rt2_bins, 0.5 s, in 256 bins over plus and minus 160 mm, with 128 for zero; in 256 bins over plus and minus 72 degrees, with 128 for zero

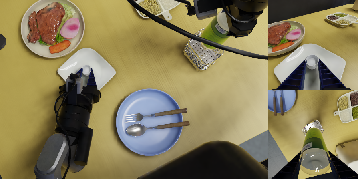R 347 -335 274, 2 8 -100, 95 -31 0, 60. L 460 30 38, 77 -52 -37, -57 -83 0, 29. Camera 183 2 1008, 16 -8 -98, -45 -89 0

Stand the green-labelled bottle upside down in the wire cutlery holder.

0 129 138 89 122 128 129 209 128 128 116 128 128 128 255
